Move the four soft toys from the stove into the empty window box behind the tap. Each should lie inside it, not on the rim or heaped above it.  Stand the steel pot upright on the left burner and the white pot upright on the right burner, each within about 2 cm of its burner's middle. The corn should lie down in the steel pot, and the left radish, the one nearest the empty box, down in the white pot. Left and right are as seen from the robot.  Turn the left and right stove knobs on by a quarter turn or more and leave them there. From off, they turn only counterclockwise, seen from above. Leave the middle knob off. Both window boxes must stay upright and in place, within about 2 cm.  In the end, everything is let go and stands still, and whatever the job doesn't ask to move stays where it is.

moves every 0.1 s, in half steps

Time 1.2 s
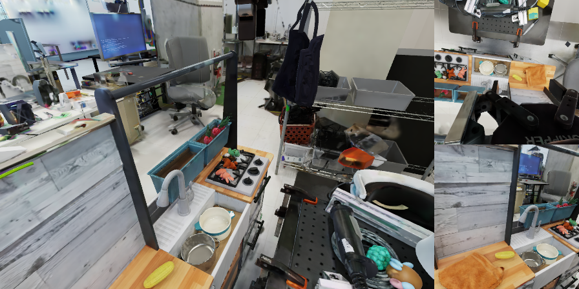C531 R518509333507600496471498404090e629441302

R501518516501502502476
R500536534501502502476
R502574571502506506479
R503606604504506507489
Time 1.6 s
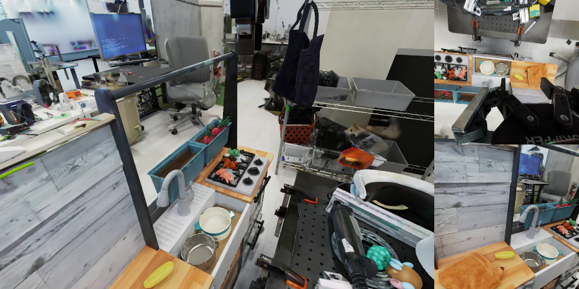C531 R518512336506600495469498405066e629441303

R506632628507508508500
R509644638507508508500
R509646638508506510500
R509644636508506510500
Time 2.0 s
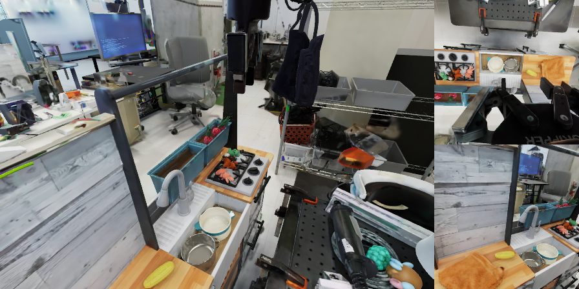C531 R519535358501600497463498407065e623441307

R508642634508506510500
R508640634508506510500
R506640635509506508500
R504642635509506508500
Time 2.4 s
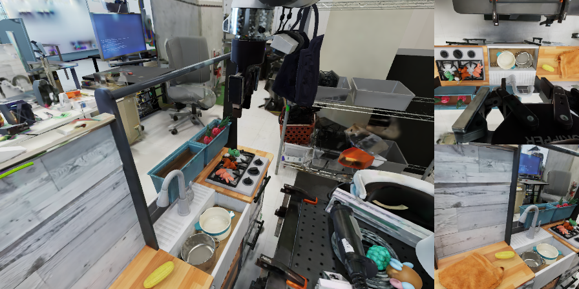C531 R520555377496600500458498409065e614442315

R502642636509506508500
R501642637507506508500
R499642637506506511500
R494640641506508511500
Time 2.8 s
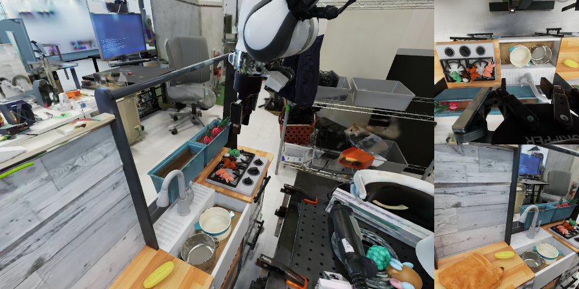C531 R523577396492600504454500411065e601447327

R490636642506508511500
R487636641505508509500
R486626631505506509500
R484618623505504509500
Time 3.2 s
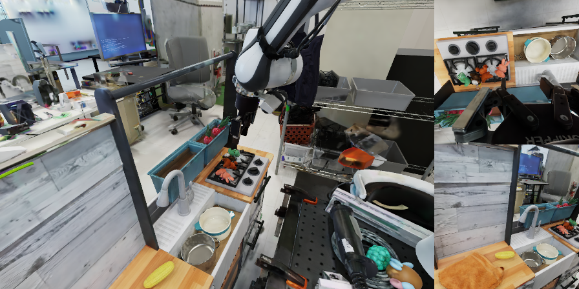C531 R524596414489599506450500414065e589458341

R480602607505504509500
R479590597505504509500
R480572580505504509500
R481560569505502509500
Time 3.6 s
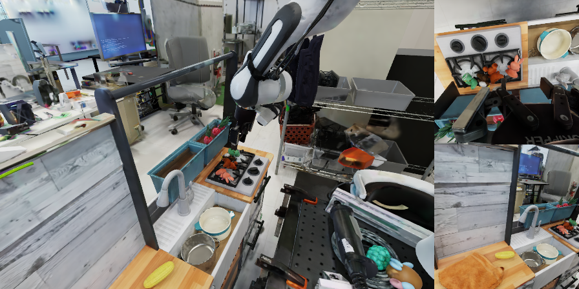C531 R524609427487599508447500415065e584468352

R482544554502500508500
R483532545502500508500
R483518533502500506500
R484508522
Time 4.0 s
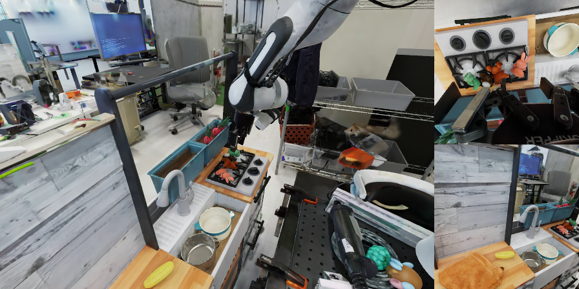C531 R524614431486599508446499416065e582473356

R486500515
R489498510
R490498508
R494498506
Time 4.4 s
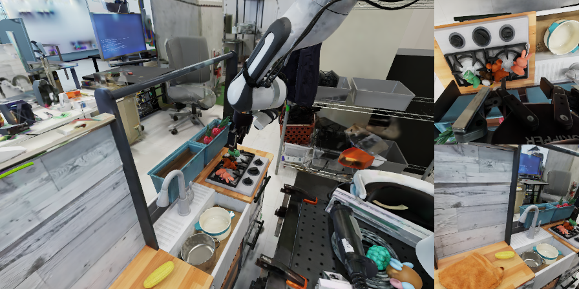C531 R522614433485598509446499416065e582474357

R497500505
hold
hold
hold
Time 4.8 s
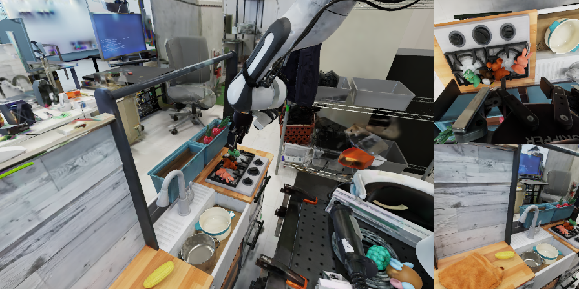C531 R522615433484598509447499415065e582475357

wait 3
R495516497499502498500
R491534497499504496500
R484566495498510494500
R475592494495514491500
R470606493497518490500
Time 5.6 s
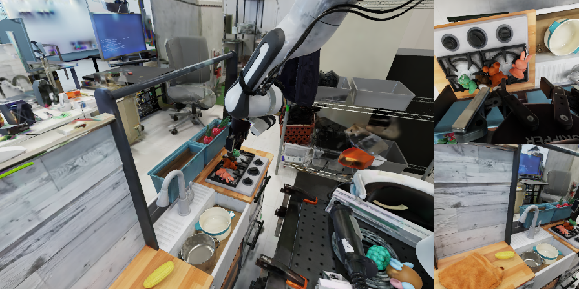C531 R520623431486599507444498417065e579480359

R468610498496518489500
R472602503499516490500
R475592508499514490500
R483580512499512492500
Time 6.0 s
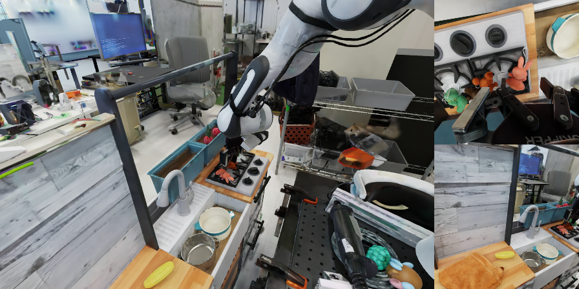C531 R517638430490599506440499420065e572492361

R487572513500508494500
R492562513501506496500
R494554513501506496500
R494544513501506497500
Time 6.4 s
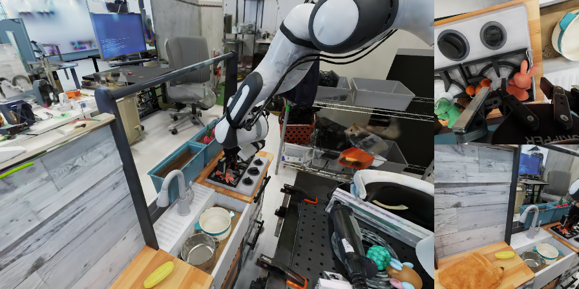C531 R516647430491599505439499421065e570500362

R495536510501506497500
R495526510
R497518509
R498510507
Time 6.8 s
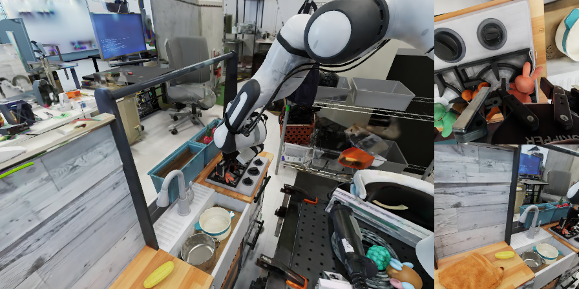C531 R515651431491599505438499421065e569504363

R500504506
R502500506
R501498504
R501498504
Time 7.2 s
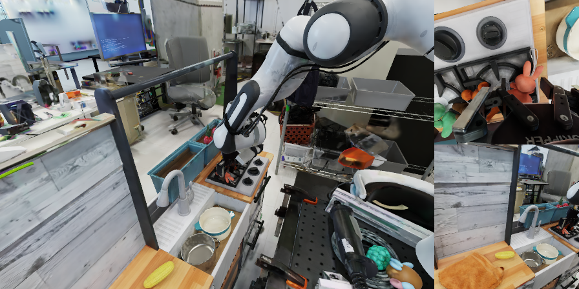C531 R514651431491599506438499422065e569505363

R503500503
hold
hold
hold
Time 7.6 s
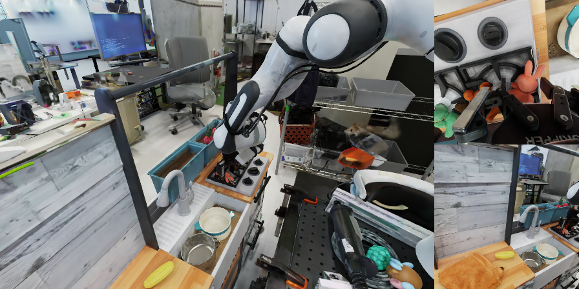C531 R515651432491599506436499423065e568505363

hold
hold
R502500499499498498460
R502498499499498498460
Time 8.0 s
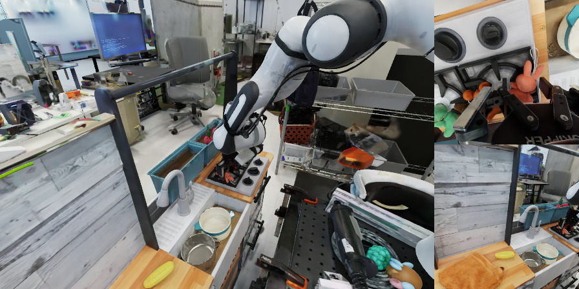C531 R515652432492599507437500423057e568505362

R502500499499498498460
R502500499499498498460
R501500497499498498460
R502500499500500500469
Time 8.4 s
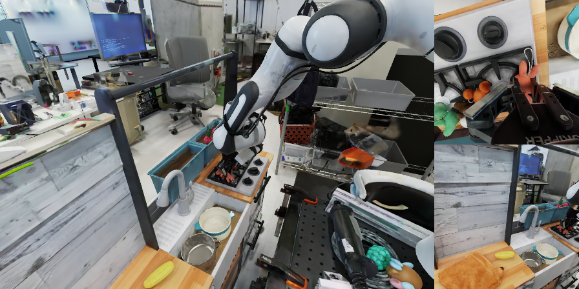C531 R515651432492599507437500422024e568505362

R502500499500500500476
R502500499500500500476
R502500499500500500476
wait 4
R503478497
R504456494
R506408492
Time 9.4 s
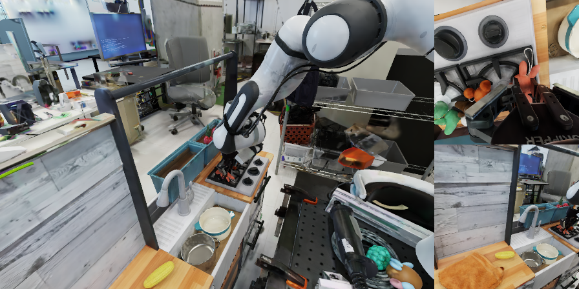C531 R515651432492599507437501422024e568505362

R508364487
R502328480
R498308473
R475316470500514506490
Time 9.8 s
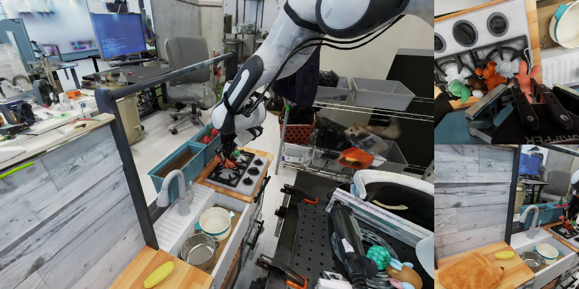C531 R512630435491599508437501423024e570491358

R457332472507528515490
R427366477514546525490
R402396484519560534490
R378426494526568542490
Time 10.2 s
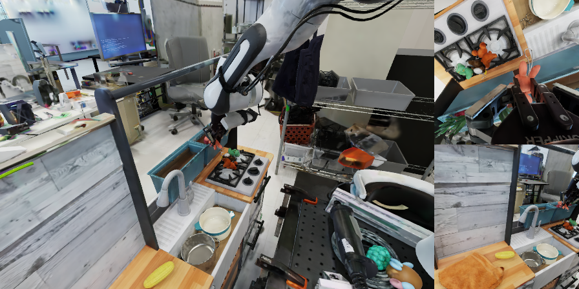C531 R500610434483597518421498439024e570481350

R364444502529574545490
R380484506525562538490
R394518511521552531490
R426556518515532520490
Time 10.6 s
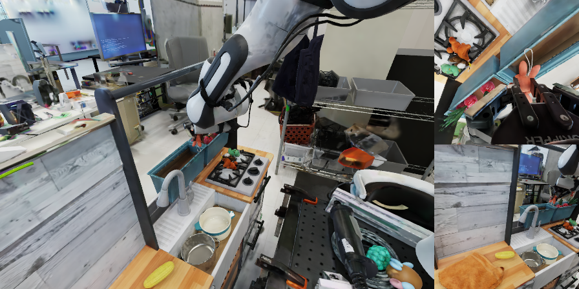C531 R483606432475591534407488464024e561485340

R449580525511518513490
R469582527509508508490
R479574526506506506490
R480552521504504507490
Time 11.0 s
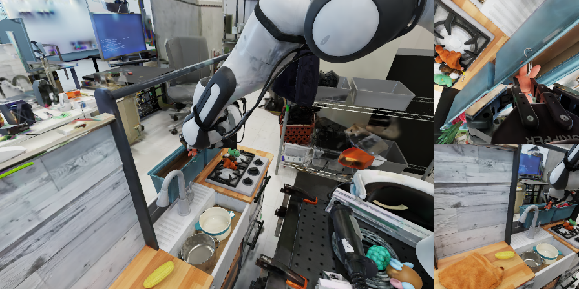C531 R479619433476589538406488469024e555496340

R480534517504502507490
R482516514502502508490
R485504513502502508490
R487498513502502508490
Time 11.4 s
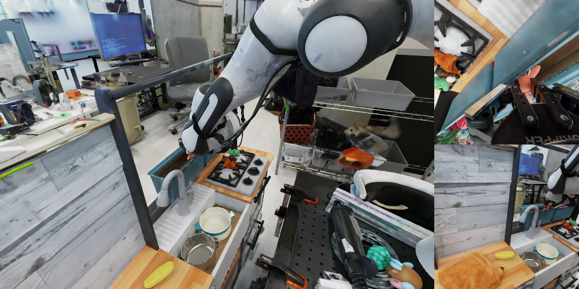C531 R478622434476589539406488469024e554500341

R491496511502502508490
R490496509502502508490
R492498509502502506490
R494500506
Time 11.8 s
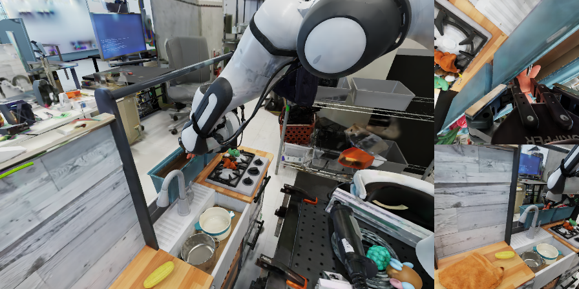C531 R478622435475588540406486470024e554501341

R495500504
R496500501
hold
hold
